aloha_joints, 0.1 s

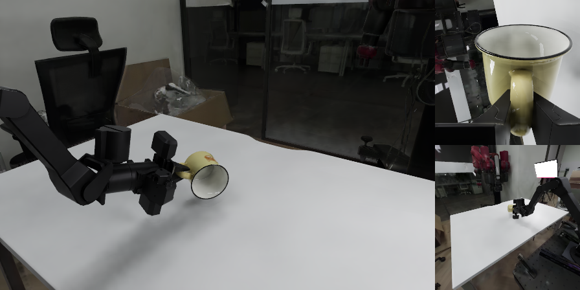R joints -3 136 68 52 15 102, 580 -78 103, 91 -32 -27, -20 22 -95, 9. Camera 98 -471 451, 77 48 -42, 52 -85 -2
[-0.057, 2.366, 1.189, 0.899, 0.270, 1.787, 0.11]

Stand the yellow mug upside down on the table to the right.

[-0.205, 2.475, 1.415, 0.787, 0.168, 1.804, 0.00]
